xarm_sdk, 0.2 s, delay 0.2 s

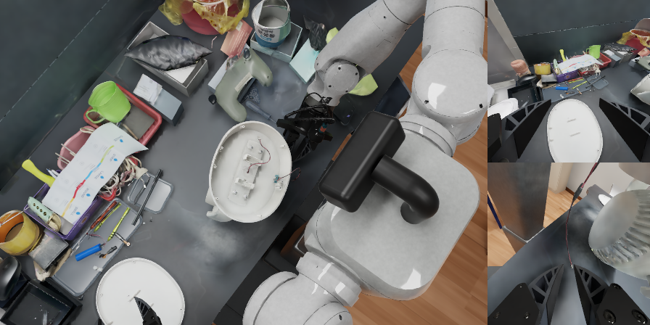R 180 -114 38, -9 74 -67, 82 43 37, 19. L 257 405 219, 74 -32 -58, -39 -92 0, 90. Camera 102 193 1209, 14 -18 -97, -81 -59 0
right.set_servo_cartesian([180.2, -114.2, 38.1, 150.8, -40.3, 137.6])
right.set_gripper_position(178)
left.set_servo_cartesian([257.2, 405.1, 219.2, 179.7, -54.2, -22.9])
left.set_gripper_position(850)

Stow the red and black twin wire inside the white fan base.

right.set_servo_cartesian([180.8, -108.4, 33.4, 150.8, -40.2, 137.6])
right.set_gripper_position(173)
